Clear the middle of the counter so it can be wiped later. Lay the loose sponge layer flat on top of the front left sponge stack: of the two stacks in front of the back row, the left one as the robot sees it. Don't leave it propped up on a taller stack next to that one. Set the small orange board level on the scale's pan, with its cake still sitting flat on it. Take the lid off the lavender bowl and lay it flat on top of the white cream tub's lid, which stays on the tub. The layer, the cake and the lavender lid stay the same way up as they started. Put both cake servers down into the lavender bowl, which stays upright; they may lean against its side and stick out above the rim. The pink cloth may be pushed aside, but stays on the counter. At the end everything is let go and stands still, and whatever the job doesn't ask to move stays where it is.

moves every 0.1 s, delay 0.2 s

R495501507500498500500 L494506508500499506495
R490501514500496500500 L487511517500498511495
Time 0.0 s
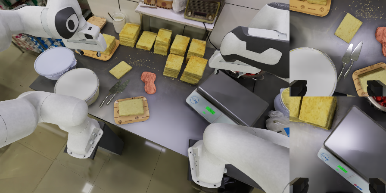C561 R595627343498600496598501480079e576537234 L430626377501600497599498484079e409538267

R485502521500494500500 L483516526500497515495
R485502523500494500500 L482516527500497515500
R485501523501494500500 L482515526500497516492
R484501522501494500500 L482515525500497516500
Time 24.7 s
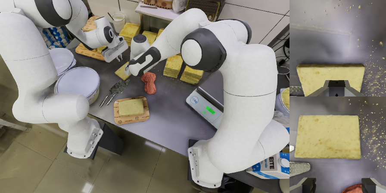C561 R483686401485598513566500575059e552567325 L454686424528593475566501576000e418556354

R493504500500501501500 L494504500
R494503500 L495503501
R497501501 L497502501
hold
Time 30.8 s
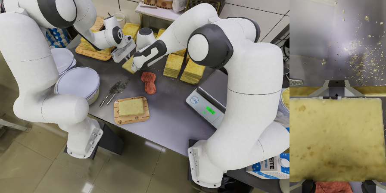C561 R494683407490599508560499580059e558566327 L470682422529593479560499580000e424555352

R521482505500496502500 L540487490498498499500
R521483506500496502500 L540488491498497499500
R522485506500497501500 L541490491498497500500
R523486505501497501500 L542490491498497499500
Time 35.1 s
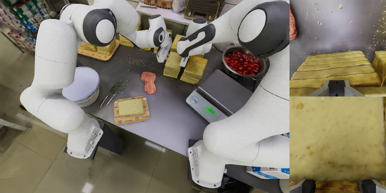C561 R568676411497600501539500592059e587553319 L540677420535592484539501592000e452569354

R494473491499501501500 L493482501
R491474487500502501500 L490475500501501500500
R483479479500505501500 L483474497501503501500
R477492472500507500500 L478482494501504501500
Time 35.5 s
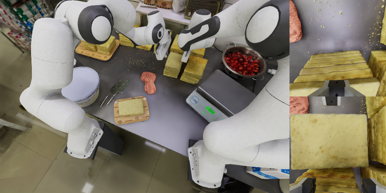C561 R567664410497600502540500592059e586548313 L538671420535592485539500592000e450566352

R475509470500507501500 L476496492501505501500
R477508472501507501500 L476499491502506501500
R479502472501508501500 L476498490502506501500
R477504472500508501500 L477499490502506501500
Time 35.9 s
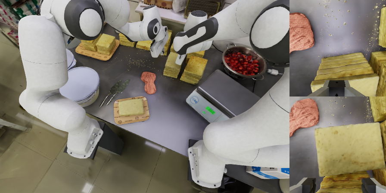C561 R558662400497600503548499588059e583543306 L529665418532593483546500589000e446558348

R477506472500507501500 L477501491502506501500
R478507473501507501500 L477501491502506501500
R478506472501507500500 L477502490502507501500
R478508471501507500500 L477502489502507501500
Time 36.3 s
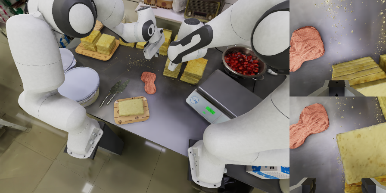C561 R549664390496600504558499582059e579540301 L520665413529594482554499584000e442554345

R479508473500507500500 L477503489502506501514
R480509473501507500500 L478504489502506501505
R480509473501507500500 L479505488502507501507
R479510472501507501500 L480506488502507501500
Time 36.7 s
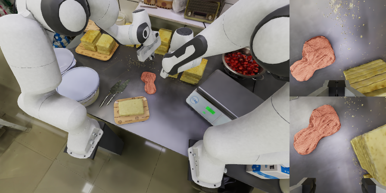C561 R539667379496600505566499575059e576539298 L512666408526595481562498578005e438550342

R481511472500506501506 L480508488502507501510
R482511473501506500506 L480508487502507501506
R480511473501507500506 L481509487502506501510
R480511473501507500500 L483510487502506501507
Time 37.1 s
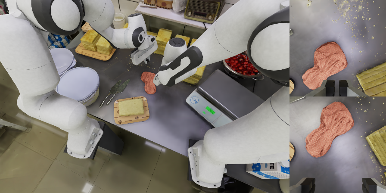C561 R532671369495600506572500569061e573538296 L505669403523595481569498572006e436548339

R481511474500507500506 L484510486502507501511
R481511474501507500505 L484511486502507501507
R480510473501507500505 L484509485502507501510
R480510473501507500500 L484509485502507501507
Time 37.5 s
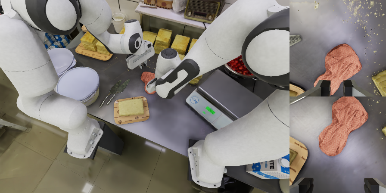C561 R522676357496600507580499560067e569539296 L497674396519596480577498564018e435546337

R481509474501507500500 L485508484502507501508
R480508474501506501500 L485507484503507501500
R480507472500507501500 L485507482503508501500
R480506473500507500500 L485506482502508501500
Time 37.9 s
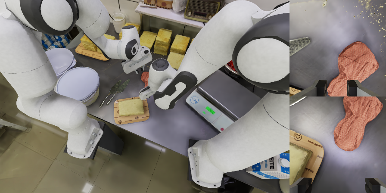C561 R513679346496599509586499551069e564539295 L491678389516597480583498555026e434545335

R480506474501507500500 L486506482502507502500
R480506473501507500500 L486505483502507502500
R480506473501507500500 L487505481503508501500
R480505474501507500500 L487505480502508501500
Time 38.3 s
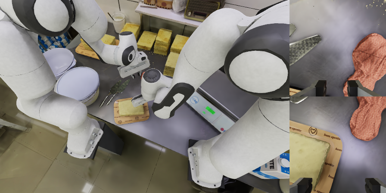C561 R504682335496599510591499542069e559540293 L485681381512597481589498545027e433543333

R479504474501507500500 L488505480502508501500
R479505473500507500500 L488504480502508501500
R479505474500507500500 L489503481503508501500
R480505474501507500500 L488504480503508501500
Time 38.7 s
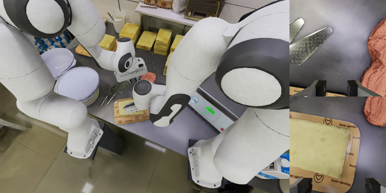C561 R495684323496599512595500532069e553541290 L480684373508598482594499534027e433541329

R489503485501504500500 L493502489502504501500
R491503487501504500500 L494502490501503501500
R490503489500505500500 L494501491501505501500
R486504483500504500500 L492502487502505501500
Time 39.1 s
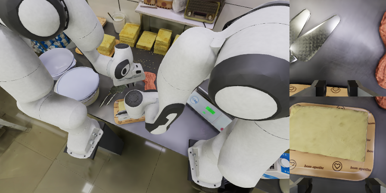C561 R488685314497599513597500524069e548542287 L477685366505598483597499525027e432540326

R492502489 L495500493502502500500
R496501494500502499500 L497500495501502500500
R496501494 L498500496501503500500
R494502491500502500500 L497501495
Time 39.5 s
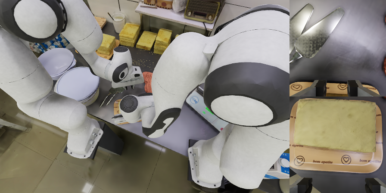C561 R484686309497599513598500520069e545543286 L474686362503599484598500520027e432539325

R494502492 L497501495501502500500
R497502495500502500500 L497500496
R496501495 L498500497501502500500
R496501494501502499500 L498500497
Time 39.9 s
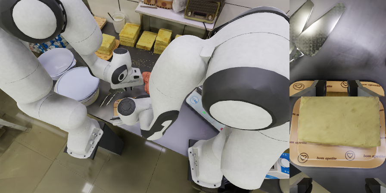C561 R482686306497599513599501517069e544543285 L473687360503599485599500517027e432539324

R497501495 L498500497501501500500
R498501497 L499500498
hold
R501501501
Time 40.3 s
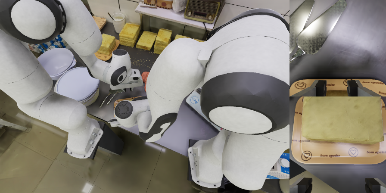C561 R480686304498599514599500515069e543544284 L472687358502599485599500515027e432539324

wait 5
R501508500 L500507499
R502515500 L501515498
R501522500 L502523496
R500520501 L503523497
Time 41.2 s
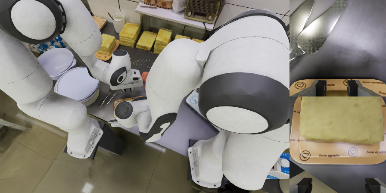C561 R480688304499599514599499515069e541545284 L472688358502599486599500515027e433539325

R499514501 L503515499
R500510500 L502511500
R500509500 L501510499
R500509500 L501512498
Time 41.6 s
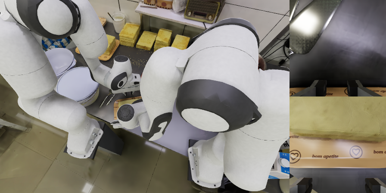C561 R481696305499599514599499515069e535550286 L473695356502599486599500515027e437544333

R499509500 L502511499
R499507500 L502509500
R499504500 L501505501
R499503500 L500505501
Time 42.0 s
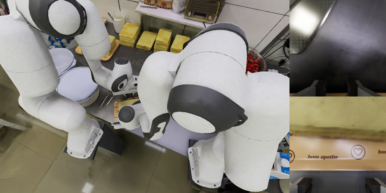C561 R481699305499599514599499515069e532552286 L473699355502599486599500515027e439547336

R499504500 L500506501
R500505500 L501507501
R499504500 L501506501
L500503501
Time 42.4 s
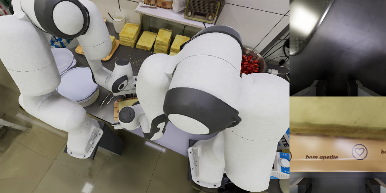C561 R481701305499599514599499515069e530553286 L473701355502599486599500515027e440548337

Re497500494
Re497500494
hold
hold
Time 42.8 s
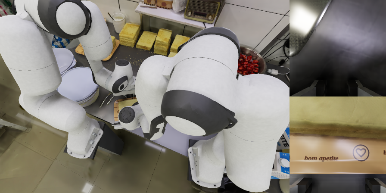C561 R481702305498599514599499515069e529554285 L474701355502599486599500515027e441549338

hold
hold
hold
hold
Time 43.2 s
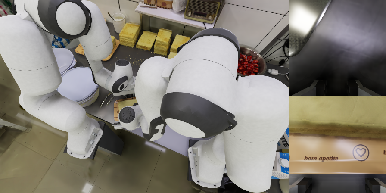C561 R481702305498599514599500515069e529554284 L474701355502599486599500515027e441549338

hold
hold
R501501500
R501502500
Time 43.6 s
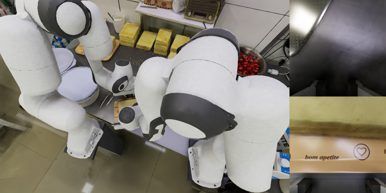C561 R481702305498599514599500515069e529554284 L474701355502599486599500515027e441549338

R500502500
R500503500
R500502500
R500502500
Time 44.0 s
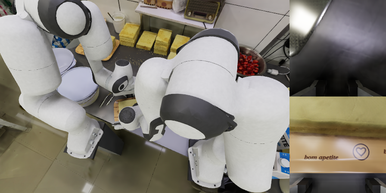C561 R481702305498599514599500515069e529554284 L474701356502599486599500515027e441548338

R500502500
R500502500
R500502500
R500502500
R500502500
R500502500
R500500500 L500499500
R500497500 L500497500
R499497505 L501498495
R498498510 L501498490
R498500513 L502500487
R498501513 L502500487
R497500513 L502500487
R497500512 L502500488
